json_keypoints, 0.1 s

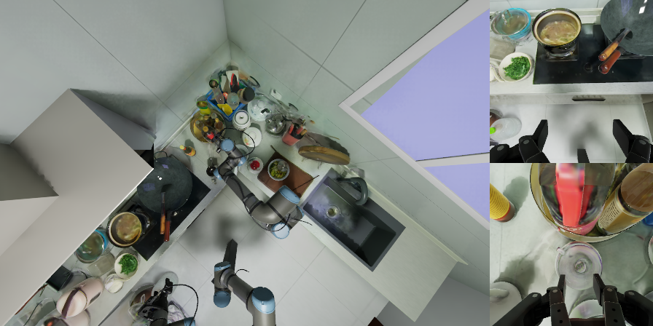R 727 -475 140, 31 0 -95, -1 -100 0, 42. L 370 358 413, 48 2 -88, 0 -100 -2, 87. Camera 418 -394 1453, 7 -7 -100, -74 -67 0
{"right": {"points": [690.3, -475.3, 254.3, 727.4, -444.3, 140.3, 727.1, -506.0, 140.1]}, "left": {"points": [312.8, 356.1, 518.5, 370.3, 304.7, 412.2, 370.2, 411.6, 414.2]}}

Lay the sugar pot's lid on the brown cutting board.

{"right": {"points": [698.7, -478.3, 242.0, 736.0, -447.1, 128.0, 735.6, -509.2, 127.7]}, "left": {"points": [312.8, 356.1, 518.5, 370.3, 304.4, 412.2, 370.2, 411.9, 414.2]}}
